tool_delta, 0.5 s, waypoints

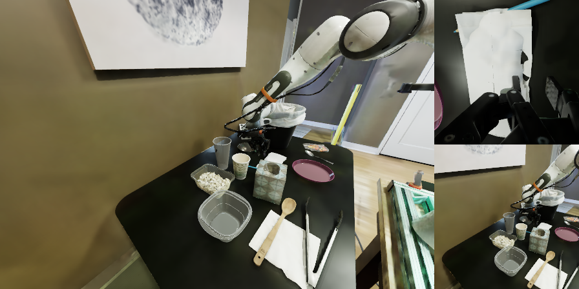R 249 447 715, 26 94 -20, -67 33 66, 32. Camera 499, -2 46 89, 100 3 0

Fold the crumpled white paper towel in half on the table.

R505425427463504501533
